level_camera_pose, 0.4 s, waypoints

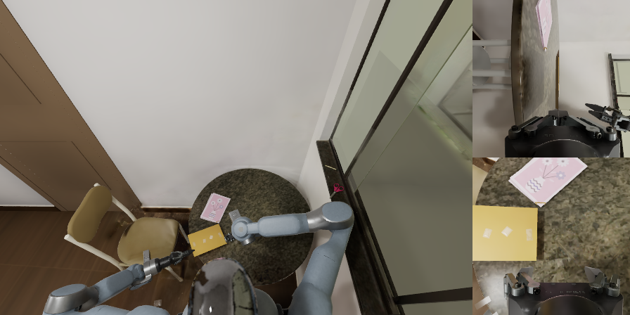R -30 1090 445, -13 95 28, 91 1 40, 80. L -259 1165 399, 90 13 42, 12 -99 5, 1. Camera 1224, -2 74 68, 100 2 0
R492772361487595528591501540080 L435791350590513542512401505001

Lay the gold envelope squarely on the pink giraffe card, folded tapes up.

R492772361487595529591501540079 L449789376563518575511402514000
